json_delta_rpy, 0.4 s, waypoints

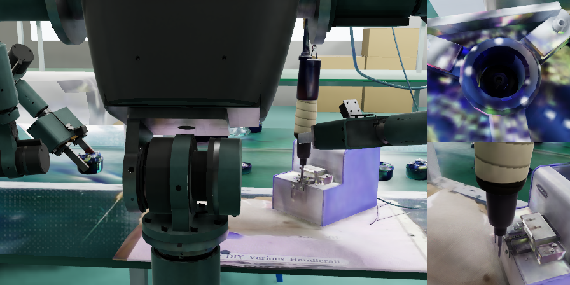R 91 -225 193, 84 49 -23, 50 -87 -2, 85. L 353 298 70, -2 -68 -73, -100 7 -5, 63. Camera -778 -96 366, 97 8 -21, 8 -100 0

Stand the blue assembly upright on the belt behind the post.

{"right": {"position": {"x": 0.2, "y": 0.0, "z": 0.0}, "grip": 1.00}, "left": {"position": {"x": 111.8, "y": -23.3, "z": 1.2}, "rotation": {"roll": -0.4, "pitch": 1.6, "yaw": 5.9}, "grip": 0.41}}
